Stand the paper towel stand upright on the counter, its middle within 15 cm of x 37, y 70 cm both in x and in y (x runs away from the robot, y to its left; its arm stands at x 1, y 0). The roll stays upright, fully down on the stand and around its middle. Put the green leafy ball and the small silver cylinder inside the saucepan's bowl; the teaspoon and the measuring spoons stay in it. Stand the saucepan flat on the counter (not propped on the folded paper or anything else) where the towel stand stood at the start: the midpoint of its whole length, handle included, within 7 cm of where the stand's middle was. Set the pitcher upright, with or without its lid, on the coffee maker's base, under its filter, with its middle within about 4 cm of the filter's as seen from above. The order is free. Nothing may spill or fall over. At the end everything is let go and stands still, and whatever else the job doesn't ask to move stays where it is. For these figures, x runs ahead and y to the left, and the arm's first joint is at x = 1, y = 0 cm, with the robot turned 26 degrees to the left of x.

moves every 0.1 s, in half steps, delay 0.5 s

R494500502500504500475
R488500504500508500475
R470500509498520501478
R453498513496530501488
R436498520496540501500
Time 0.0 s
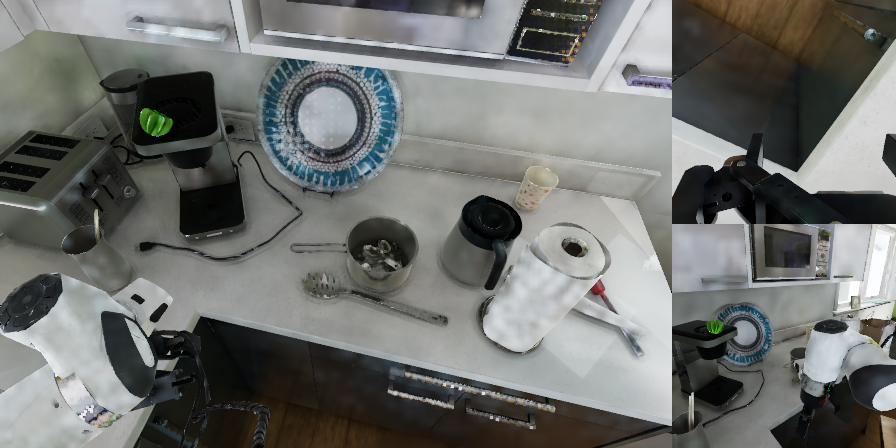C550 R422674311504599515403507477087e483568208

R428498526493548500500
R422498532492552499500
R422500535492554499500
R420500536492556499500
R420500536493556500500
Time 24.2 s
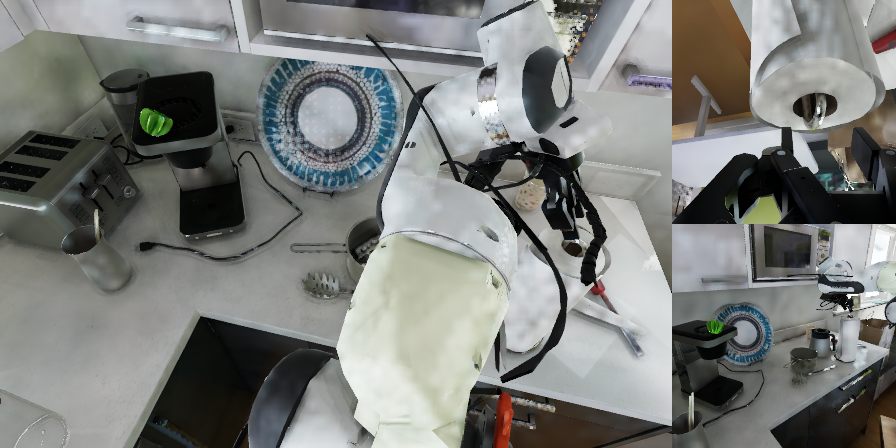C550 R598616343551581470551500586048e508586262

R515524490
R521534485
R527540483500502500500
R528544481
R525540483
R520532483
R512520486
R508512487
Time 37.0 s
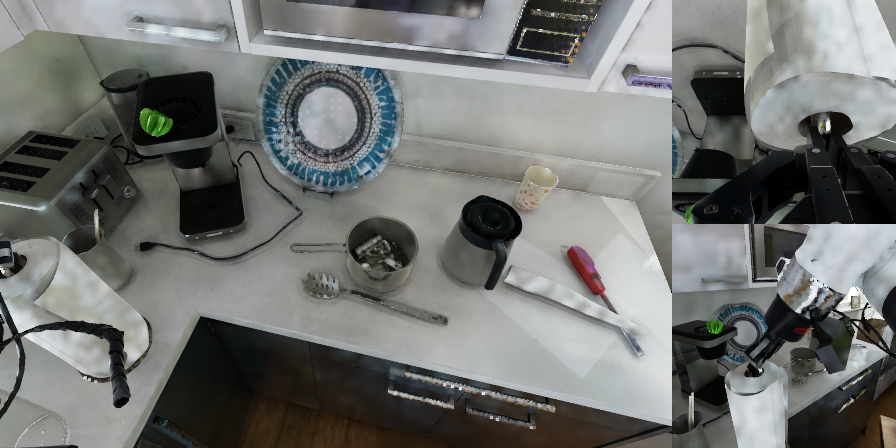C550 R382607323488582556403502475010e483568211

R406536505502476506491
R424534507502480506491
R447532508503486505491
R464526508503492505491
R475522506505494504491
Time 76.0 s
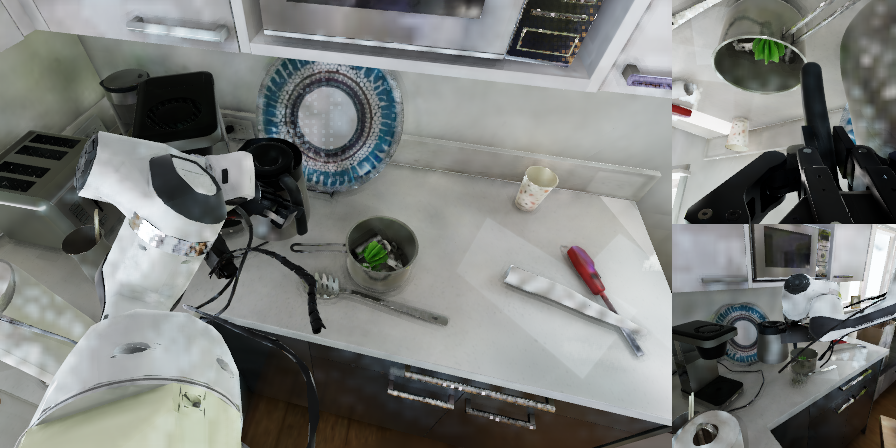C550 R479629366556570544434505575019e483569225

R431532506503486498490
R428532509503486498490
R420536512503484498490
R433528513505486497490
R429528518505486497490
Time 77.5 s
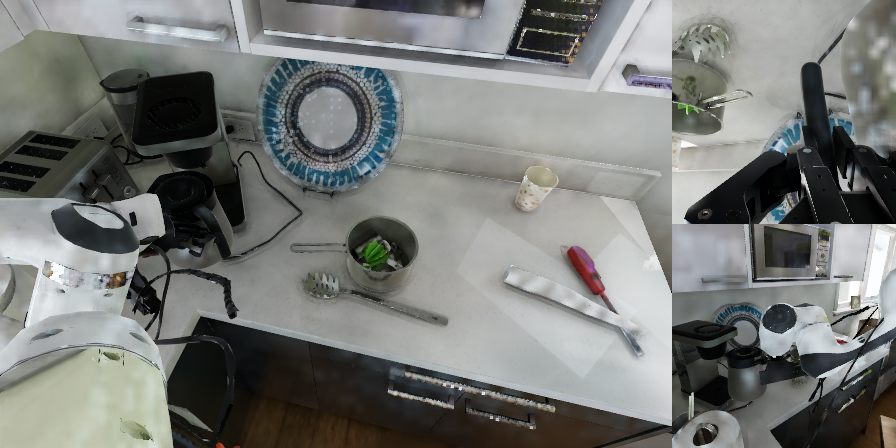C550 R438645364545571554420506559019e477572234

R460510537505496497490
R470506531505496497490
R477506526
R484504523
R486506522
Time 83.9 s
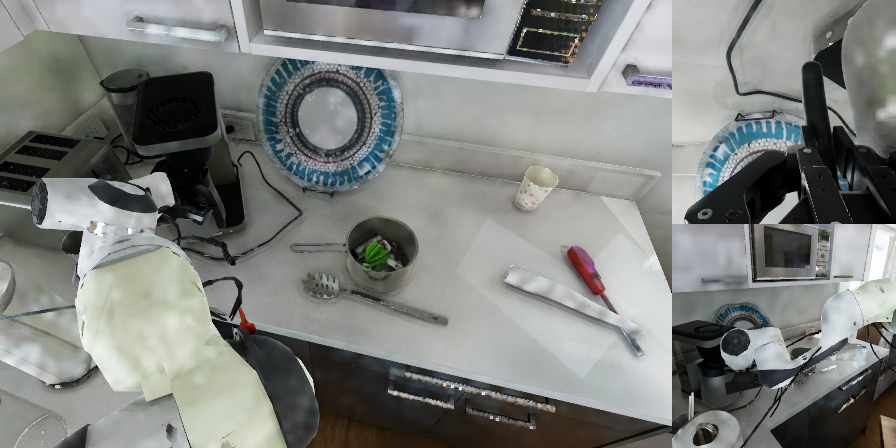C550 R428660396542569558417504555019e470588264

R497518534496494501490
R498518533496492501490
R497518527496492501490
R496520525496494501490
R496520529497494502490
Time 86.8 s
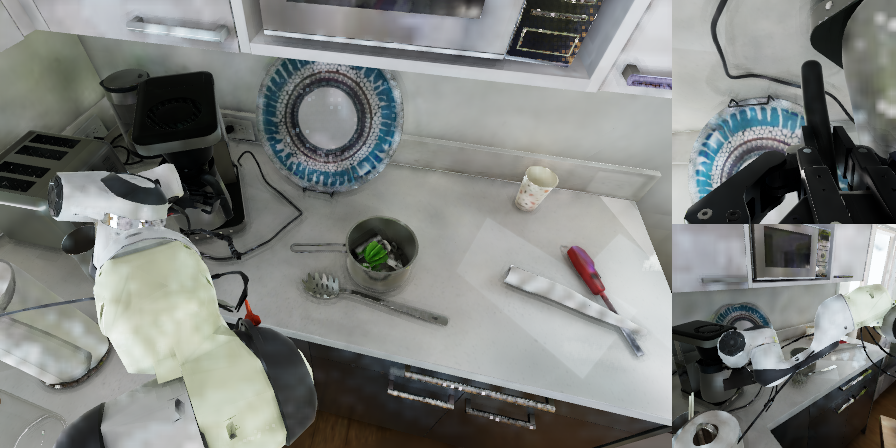C550 R431660404544565561417504555019e469592268

R500528510
R499528516
R499528520
R497528519
R496528522
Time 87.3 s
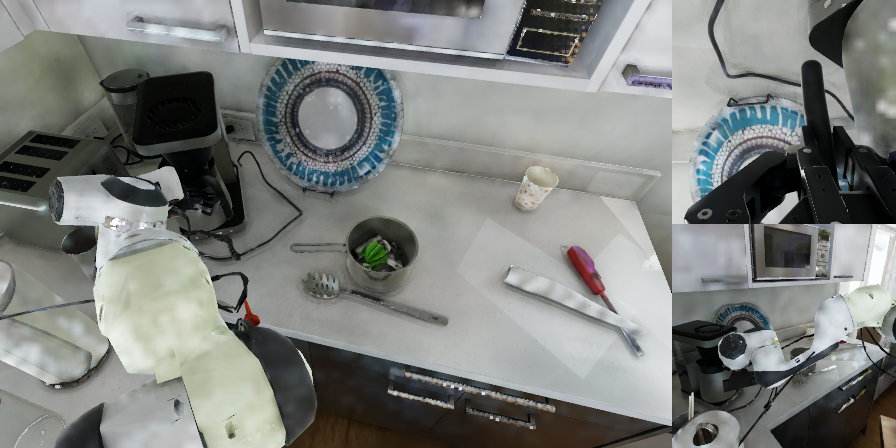C550 R431660404544564562417504556019e469592268

R494528523
R493526522
R492526520497494500490
R490526521496494498490
R490526517496494498490
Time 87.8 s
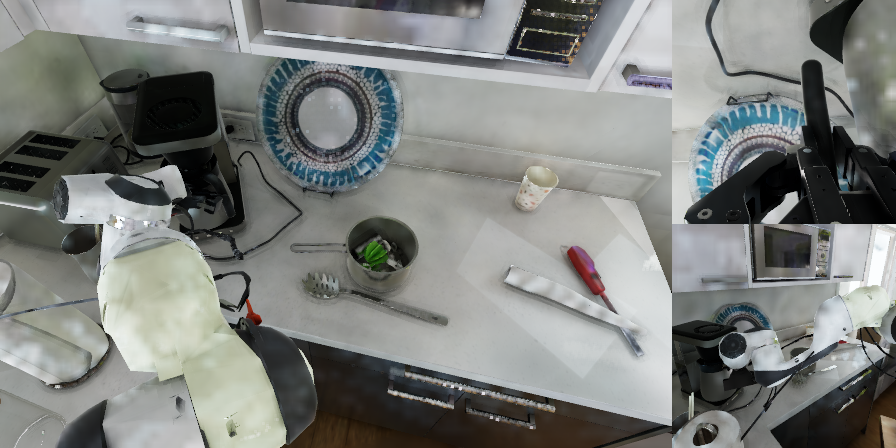C550 R432660406545564562417503556019e469592269

R490526514496494498490
R490526510496494498490
R489526508496494498490
R490526507496494498490
R490528507496494501490
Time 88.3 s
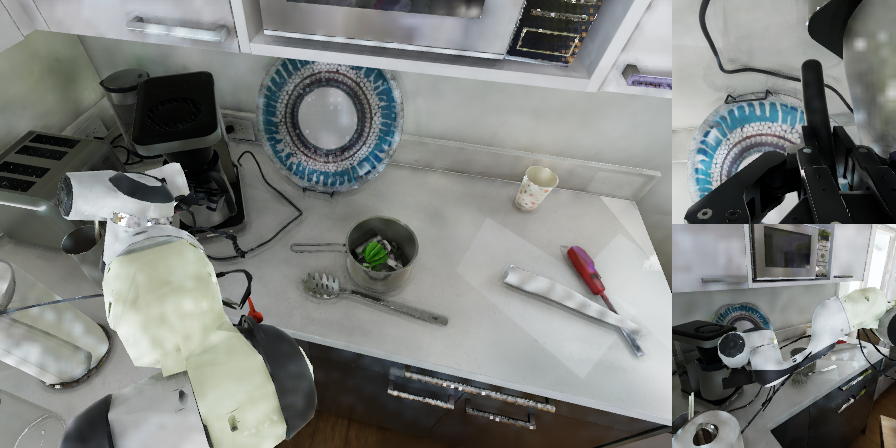C550 R432660408545564563417503556019e469594270

R491528504496496501490
R491528504496496501490
R492528503496496501490
R492528503496496501490
R491528501494496502490
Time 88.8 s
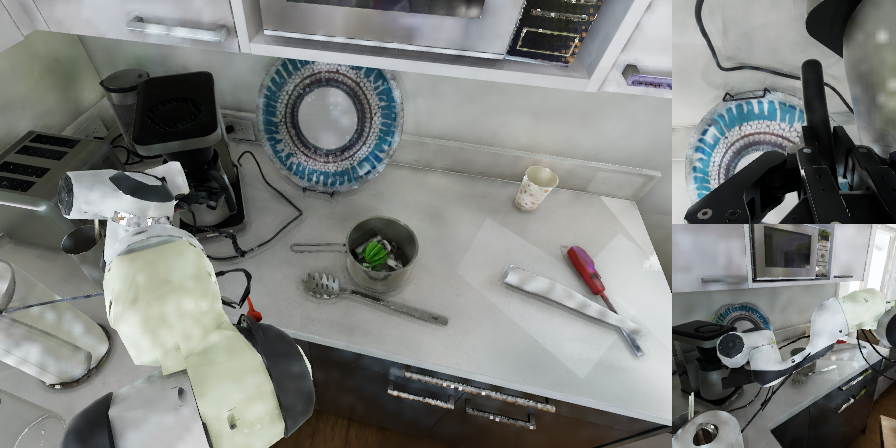C550 R432660409545563563417503556019e468594270

R493528493494496502490
R496528483494496502490
R496528483494496502514
R496528483494496502509
R496528483494496502509
R500528483
R500528483
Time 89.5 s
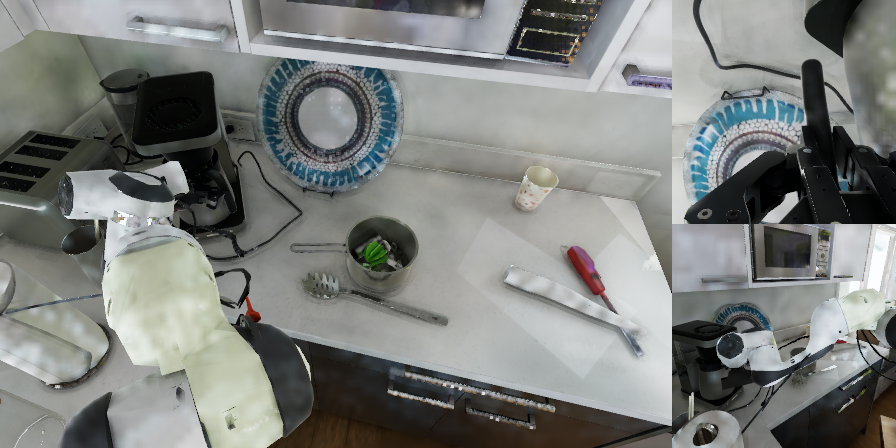C550 R432660409545563563417503556019e468595271

R501522484
R501518484
R500516486
R501514487
R500508490
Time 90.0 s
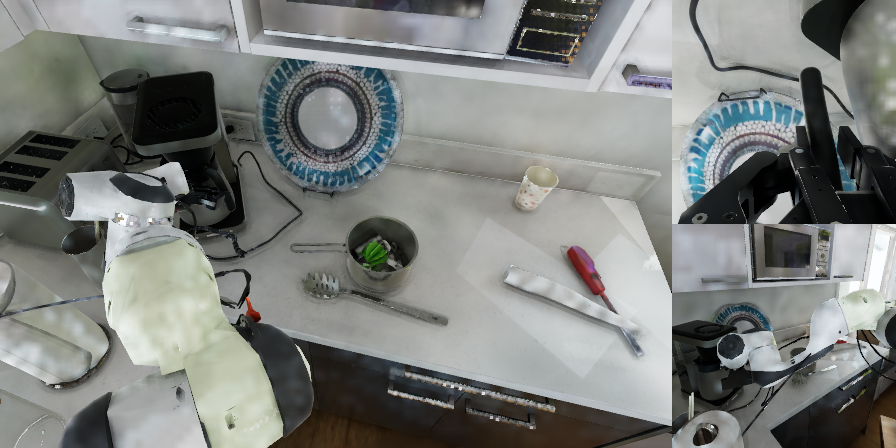C550 R431661409544563564416503554028e468595270

R501502494
R499494491
R500488486
R492470471
R487456458
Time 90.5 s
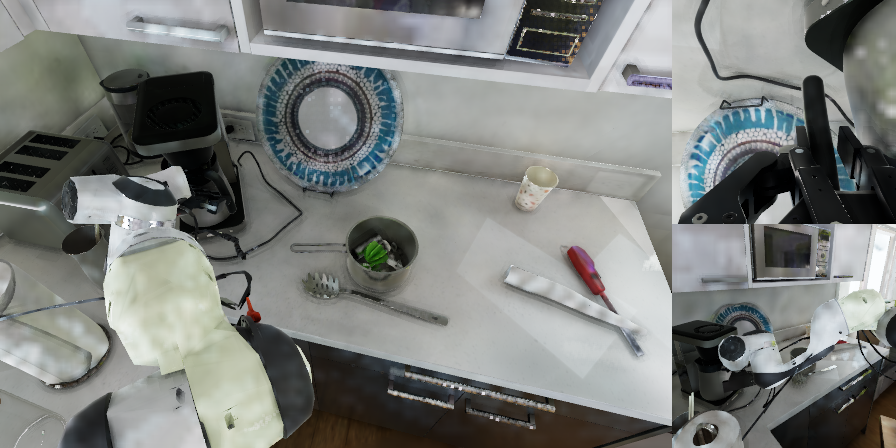C550 R432664408543565563416504554028e468594270

R500442441496506498500
R517432427492510499500
R554442431486516498512
R580452439482520498512
R586468452482518498509
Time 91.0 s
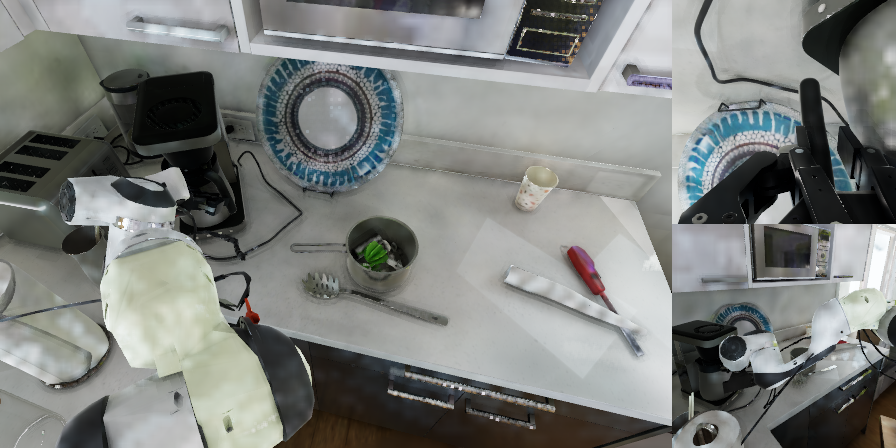C550 R429662406542565563415503553028e468592268

R596484467482518498500
R600496476483518500500
R607502482481518501500
R577500485484514499500
R579500487484512499500
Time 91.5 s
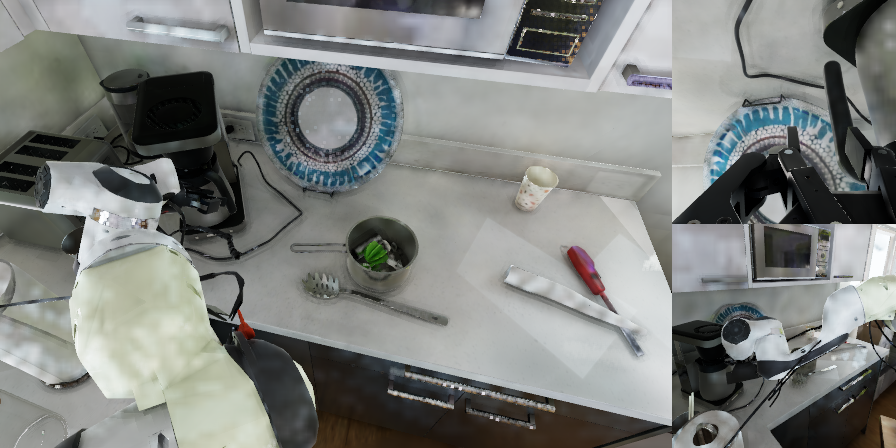C550 R436652397545570556419505559040e471586262

R580500486484514499500
R591500488483516500500
R572498488486512500500
R575498492486512500500
R578500492484514501500
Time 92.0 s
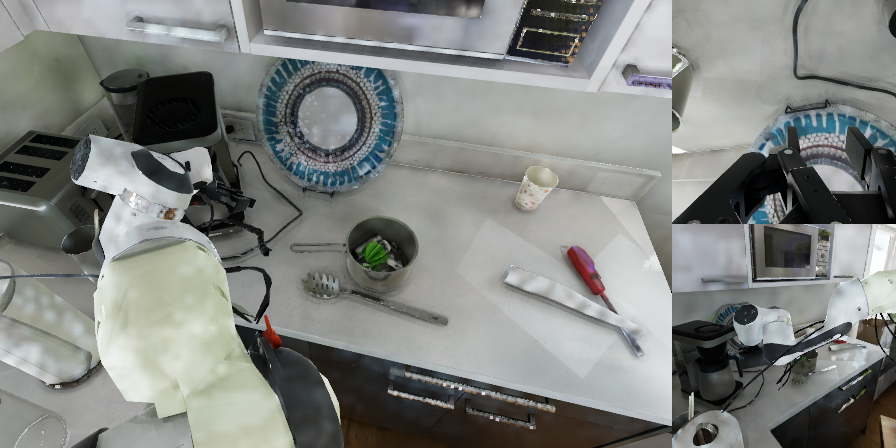C550 R452652395548575545424509565040e475584260

R589502494482516503500
R568498496486514500500
R570500500487512502500
R573504500484514501500
R584510502482516503500
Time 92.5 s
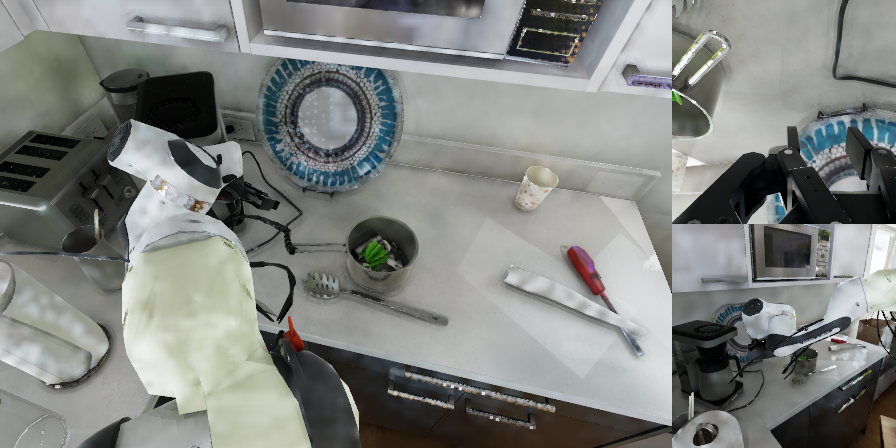C550 R466654394549579536429512569040e479583261

R565508506485512503500
R566514510485512503500
R570520510483512504500
R581524512483514504500
R562518513485512503500
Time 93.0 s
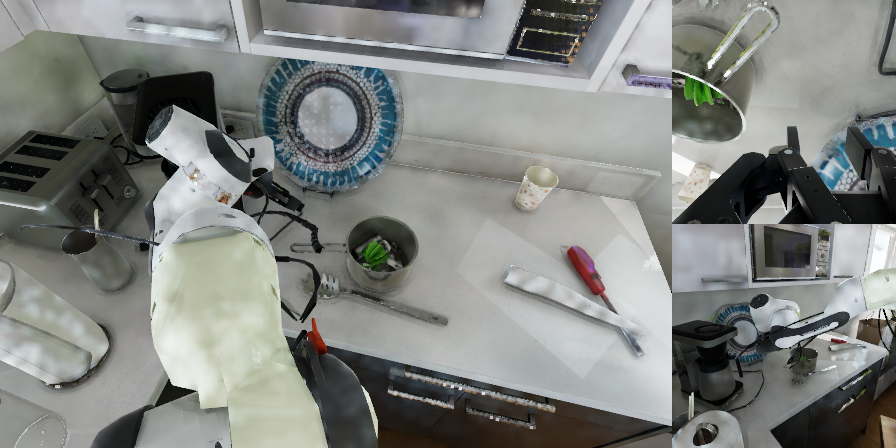C550 R481654393550583526434516574040e482584262

R562526513485512503500
R561534511486510505500
R563538510486510505500
R554532511488508504500
R544532511490508502500
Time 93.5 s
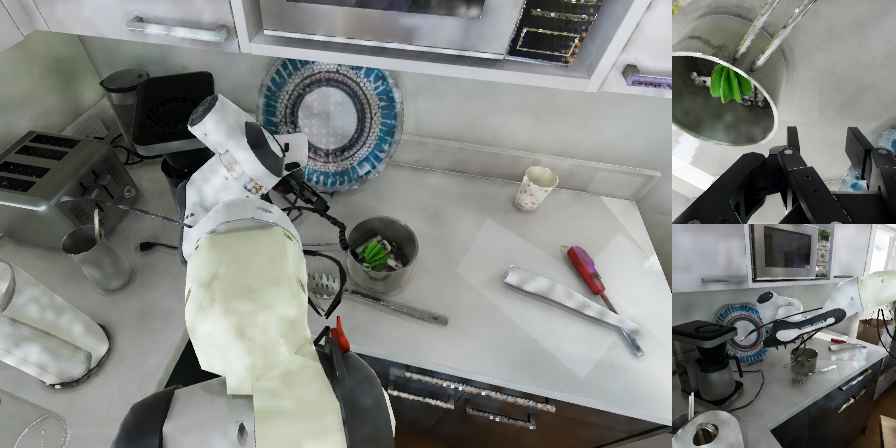C550 R495657394549586518439519577040e485586265

R534530510491506501500
R526530509493504500500
R523528508493504500500
R521524510494504502500
R520520511494504502500
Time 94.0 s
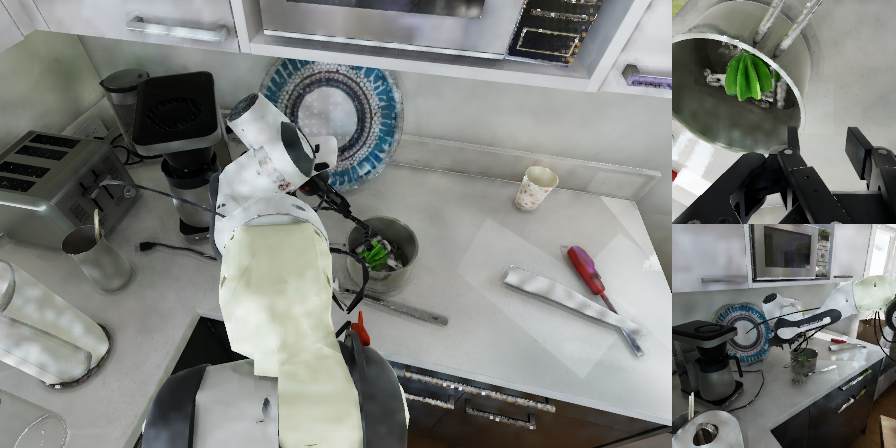C550 R507662394547587511442522579040e488589268

R514514512
R511516512
R508518511
R510520510
R510518510
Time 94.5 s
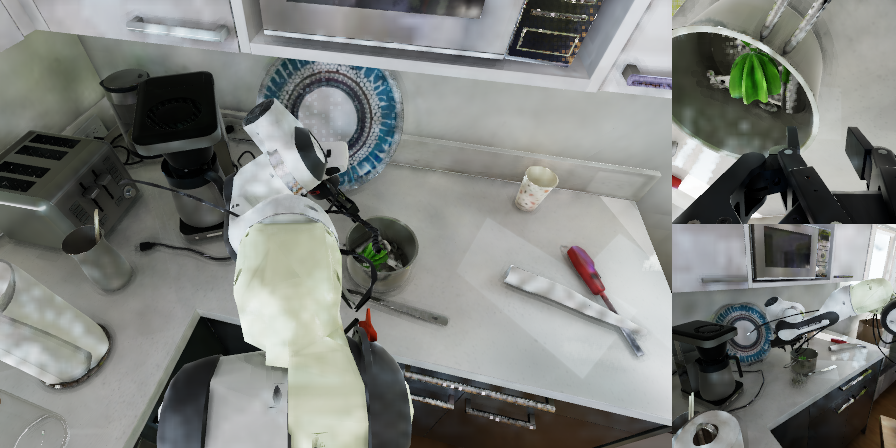C550 R511667394547588508444523579040e490590270

R508514511
R506512513
R504508512
R504508512
R502508513
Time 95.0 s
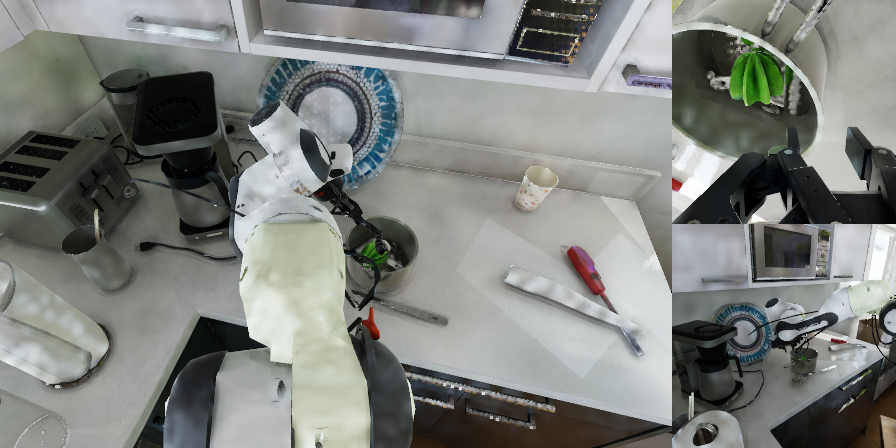C550 R512669394547588507444524579040e490591271

R502508513
R502506510
R502504506
hold
hold
R497496495
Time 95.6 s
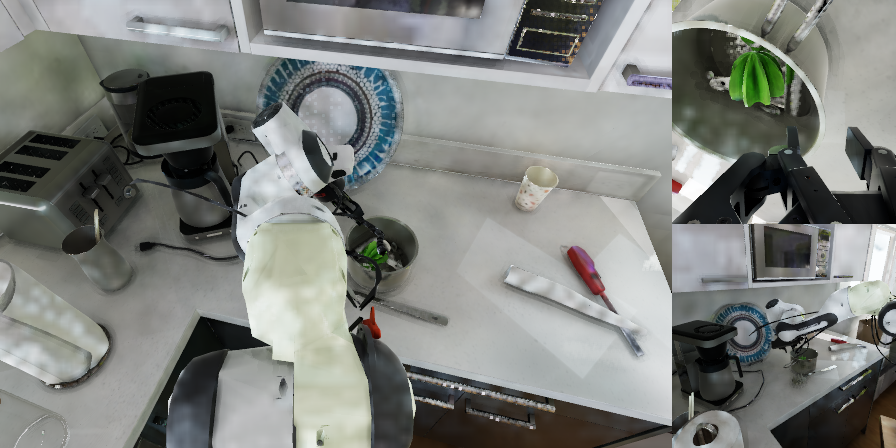C550 R513669395547588507444524579040e490592272

R498496494
R499498496
R502500496
hold
hold
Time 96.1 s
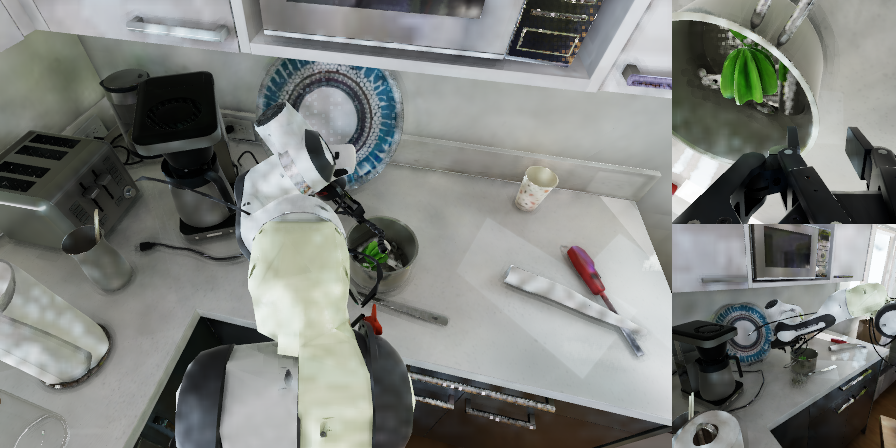C550 R513670396547588506444524579040e491594273

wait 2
R503506498
R507514500
R514526500
R520538501
R524546503502496499500
R527548508
R525542507504496499500
R523532508505496497500
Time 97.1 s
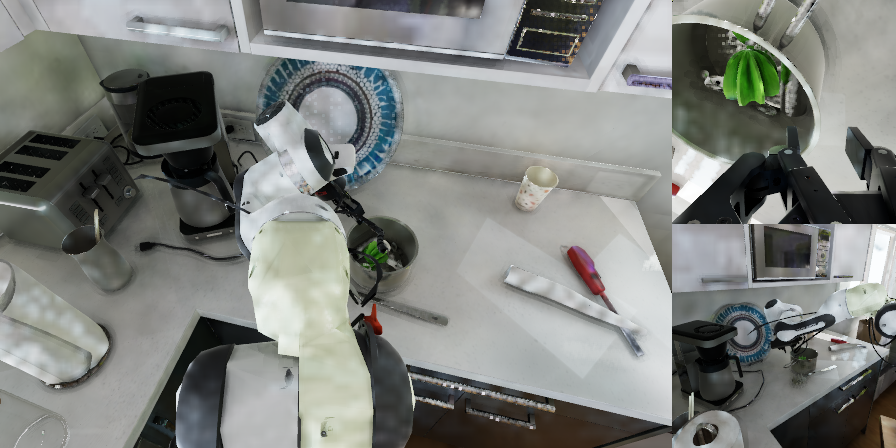C550 R514671396547588505444525579040e491594274

R515518507505496497500
R510508508505496497500
R505502507505496497460
R505500507505496497460
R505500507505496497463
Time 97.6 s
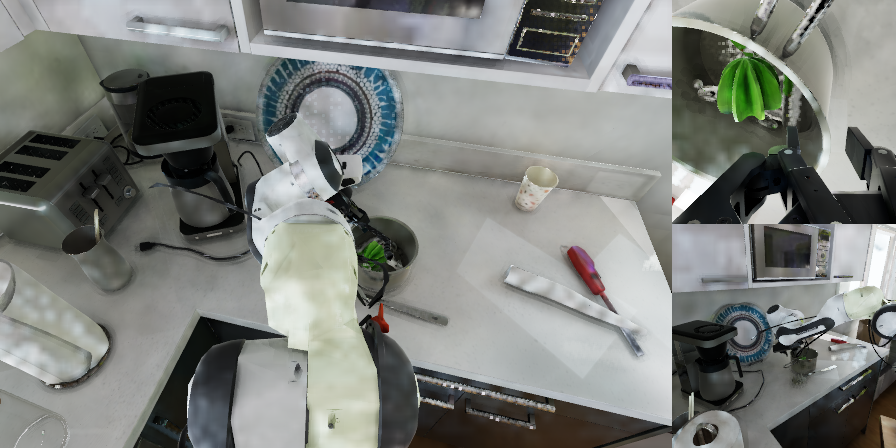C550 R517679396546589504444525579040e493595275

R506500505505496497473
R505500504503498498483
R505500497500500497488
R504500495500500497489
R504500495500500497489
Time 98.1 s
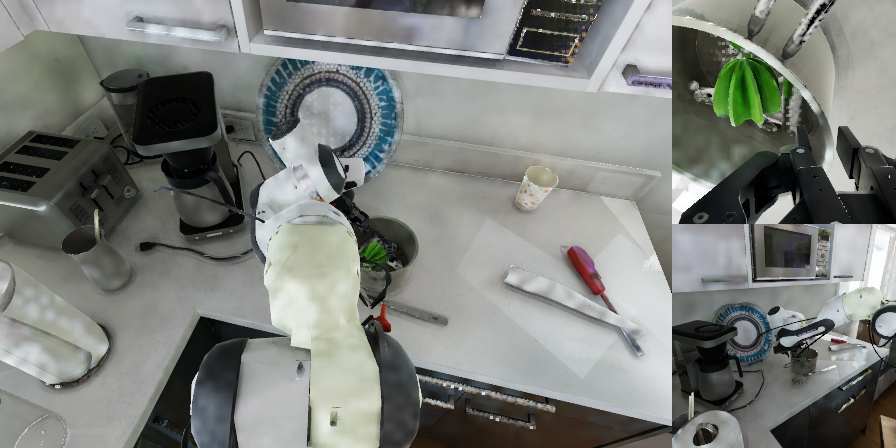C550 R518680396546589505444525579017e493596275

R504500495
R504500495
R504500495
R505500497
R505492497
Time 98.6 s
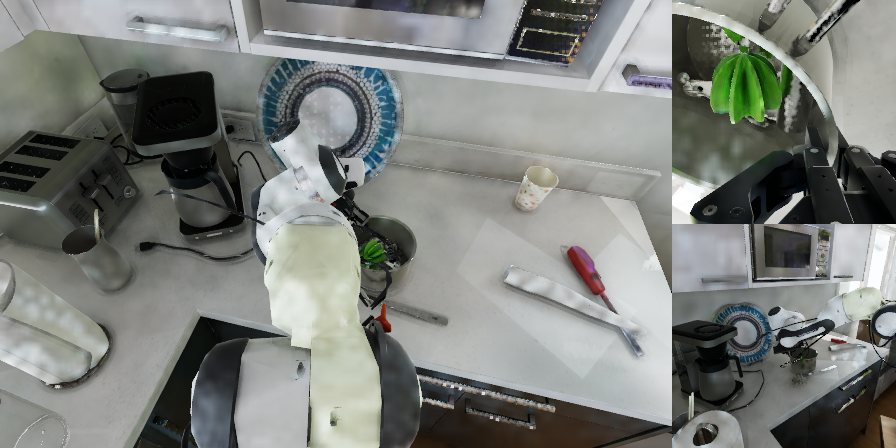C550 R518680397546589507443524578011e493596275

R505482497
R503466498
R500448497
R500440497
R496432498
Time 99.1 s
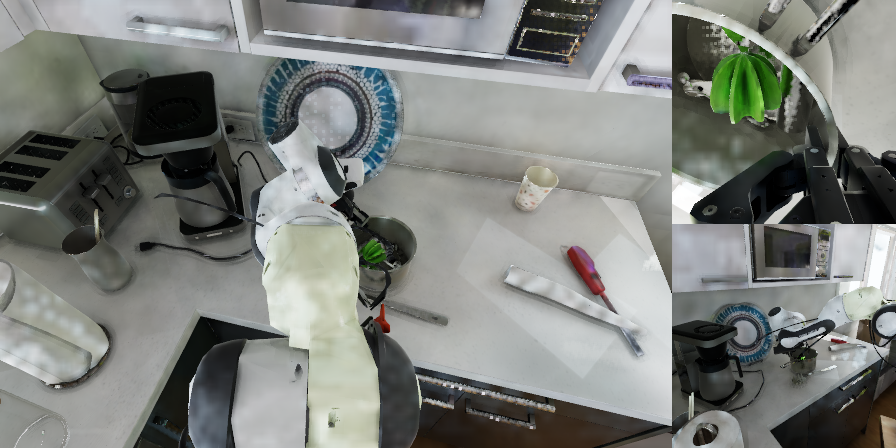C550 R518680397546588507442524578011e493595275

R496434498
R494438499
R493446500
R493452500
R493454500
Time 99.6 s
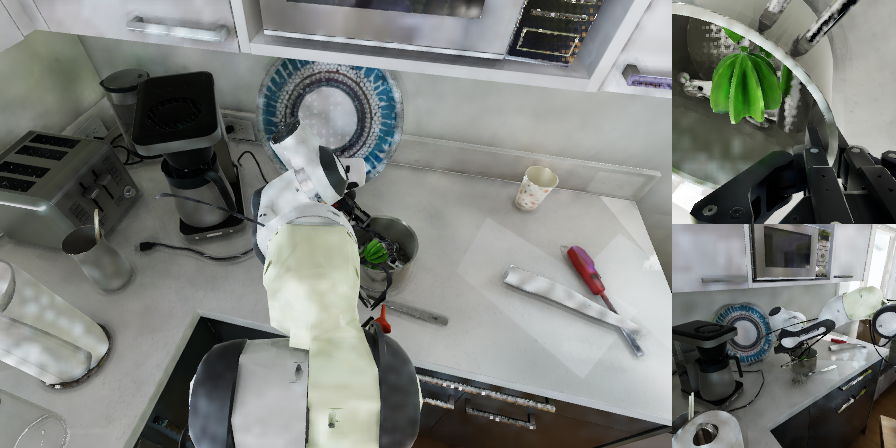C550 R519679397547588507443524579011e493595275

R493454500
R491458501
R491470501
R493488500
R496504501
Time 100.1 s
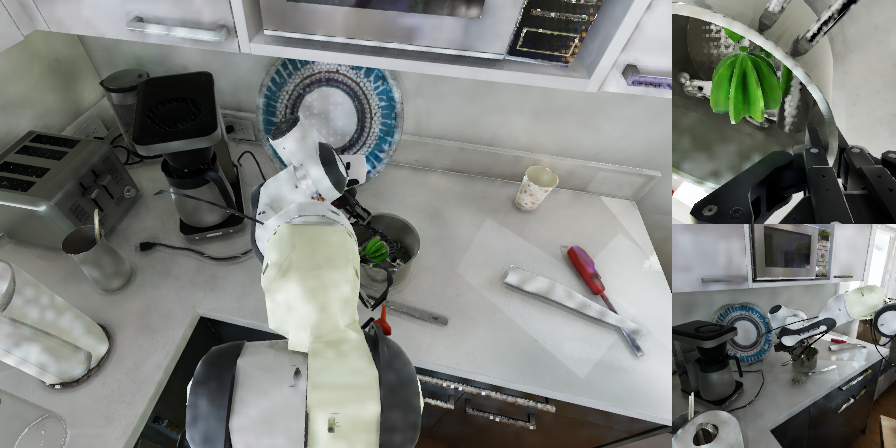C550 R520676396547588507444524579011e493594274

R498510501
R501512502
R501510502
R502510503
R502508503
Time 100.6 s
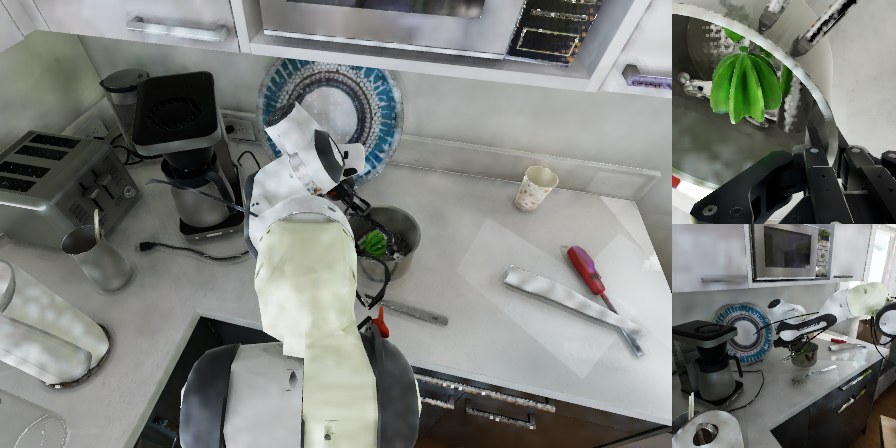C550 R518670396547588507443525579011e492593273

R502504503
R502502503
R501498504
R499498506
R498498504
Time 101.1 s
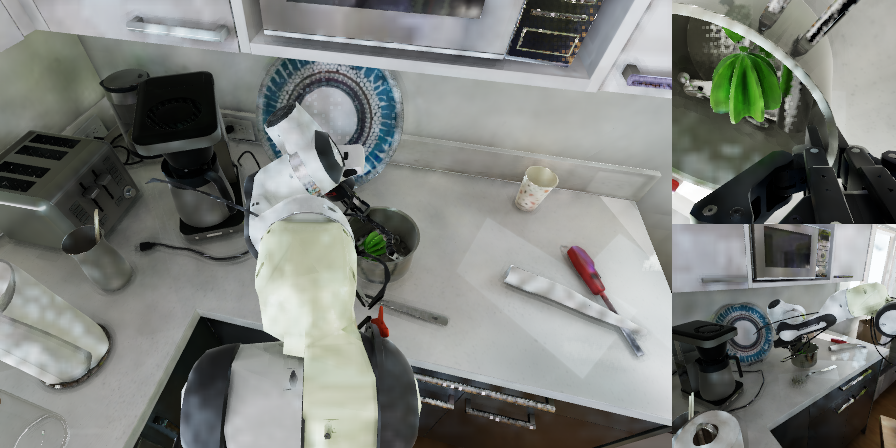C550 R518671396547588506443525579011e492593273

R498498504
R501498504
R501498504
hold
hold
hold
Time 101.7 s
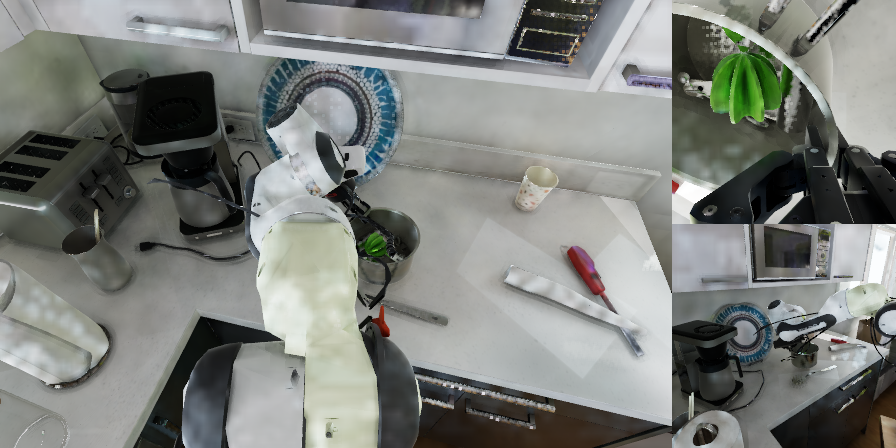C550 R518671396547588506443525579011e492594273

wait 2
R510498498
R523492494500504500490
R550484487500508500490
R573476478500514500490
R567476477500512500490
R573474468497514500490
R575474460497516500490
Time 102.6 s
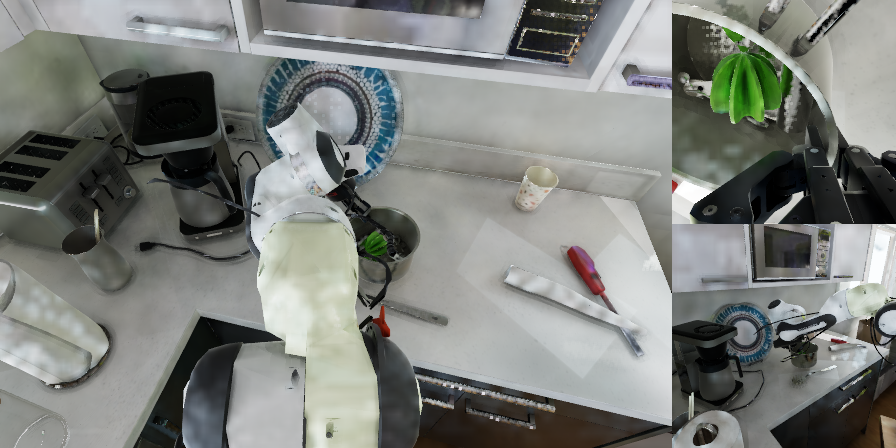C550 R519671397547588506443524579012e493594273

R579472452497516500490
R560474456496514501490
R561476450494514499490
R563480444494516499490
R571482438494518499490
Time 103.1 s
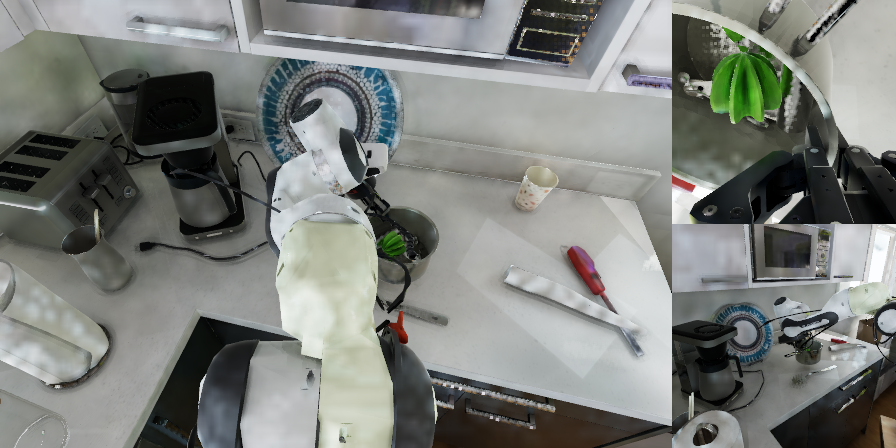C550 R532668395547588504450523583012e496593273

R557486446496514501490
R561488440496516501490
R562490435496516501490
R569490428496520501490
R552492435496516501490
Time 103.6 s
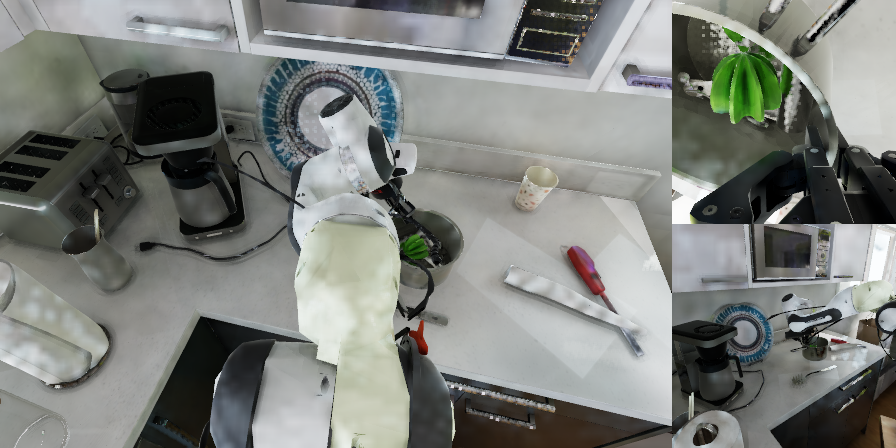C550 R546666390548588500458523588012e500592271

R554492433496518501490
R557492431496518501490
R564494428496522501490
R550494436496518501490
R553494436497520500490
